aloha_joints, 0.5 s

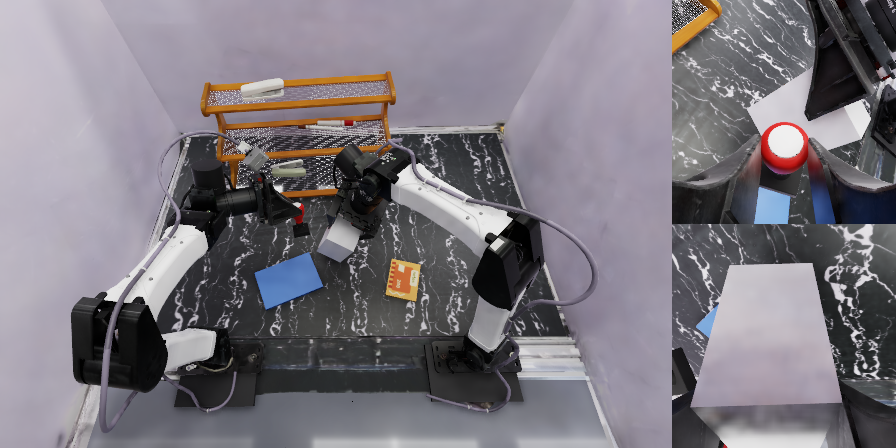R joints 43 105 97 -63 -3 66, 267 1 166, 20 26 -95, -35 -88 -31, 66. L joints -8 73 48 -1 57 -9, 297 119 222, 37 -90 -24, -75 -44 50, 35. Camera -128 12 853, 51 1 -86, 0 -100 -2
[-0.132, 1.271, 0.834, -0.021, 0.997, -0.150, 0.38, 0.752, 1.833, 1.689, -1.100, -0.061, 1.148, 0.72]

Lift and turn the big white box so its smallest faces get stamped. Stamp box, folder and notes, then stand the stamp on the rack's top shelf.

[-0.168, 1.136, 0.715, 0.046, 1.072, 0.184, 0.00, 0.785, 2.053, 1.824, -1.357, -0.011, 1.041, 0.28]
